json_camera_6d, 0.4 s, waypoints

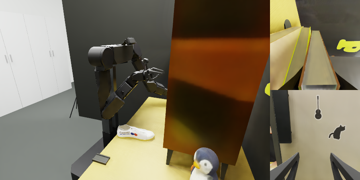R 164 -104 911, 90 -7 -42, -38 31 -87, 59. L 540 98 1336, 61 29 -73, 3 -94 -35, 39. Base. Camera 653, 0 -94 -34
{"right": {"position": [0.164, -0.104, 0.911], "rotation": [-0.193, -0.947, -0.256, -0.382, 0.313, -0.869], "gripper": 0.059}, "left": {"position": [0.540, 0.098, 1.336], "rotation": [0.788, -0.189, 0.586, 0.032, -0.938, -0.346], "gripper": 0.039}, "base": [0.000, 0.000, 0.000]}

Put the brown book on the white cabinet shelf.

{"right": {"position": [0.164, -0.104, 0.911], "rotation": [-0.192, -0.947, -0.259, -0.381, 0.315, -0.869], "gripper": 0.060}, "left": {"position": [0.438, -0.031, 1.317], "rotation": [0.769, -0.160, 0.619, 0.086, -0.933, -0.348], "gripper": 0.000}, "base": [0.000, 0.000, 0.000]}
